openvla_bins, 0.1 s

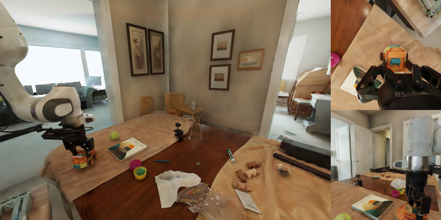R -413 228 652, 3 95 30, -100 0 9, 66. Camera 476, -1 -96 -29

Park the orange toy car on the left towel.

128 129 128 128 127 128 255
